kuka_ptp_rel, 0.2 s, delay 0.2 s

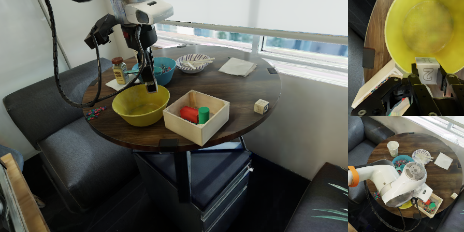R joints 1 0 -19 -128 2 131 20, 512 -157 125, 4 2 -100, 64 76 4, 30. Camera 230 -574 386, 51 61 -61, 71 -70 -12

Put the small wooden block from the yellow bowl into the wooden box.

PTP_REL {A1 -2.53, A2 3.80, A3 -0.11, A4 3.57, A5 1.90, A6 -0.03, A7 -15.38}
GRIP(0.0)
